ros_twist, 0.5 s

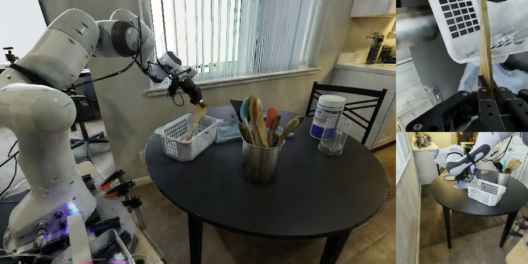R 676 121 156, 1 -78 -62, 18 61 -77, 4. Camera 15 -583 492, 59 67 -45, 74 -67 -2

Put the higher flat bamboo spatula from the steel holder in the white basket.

twist: {linear: {x: 0.000, y: 0.000, z: 0.001}, angular: {x: 0.00, y: 0.00, z: 0.00}}
gripper: {position: 0.000}
